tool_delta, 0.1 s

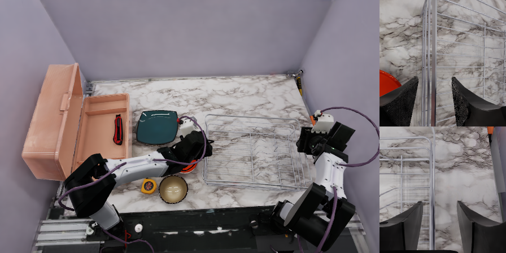R 451 806 447, 6 64 77, 100 0 -8, 48. L 48 813 436, 38 55 74, 87 -49 -8, 48. Camera 924, -1 84 55, 100 1 0

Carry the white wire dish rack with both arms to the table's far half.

R487497502499498502499 L500500500500500500499
